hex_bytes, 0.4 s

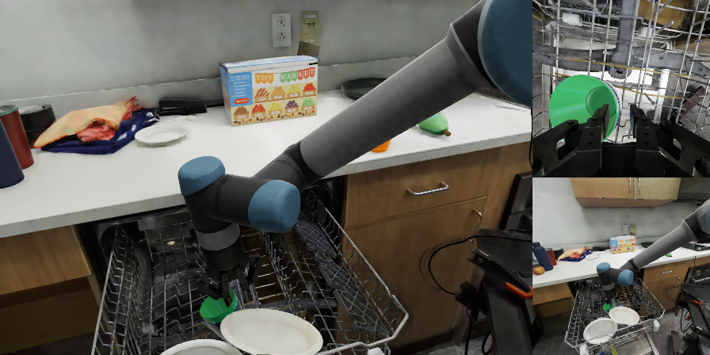R -87 526 508, 11 99 4, 92 -12 38, 25. Camera 343, -2 46 89, 100 5 0

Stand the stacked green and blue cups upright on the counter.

8088018BE800800800B5F
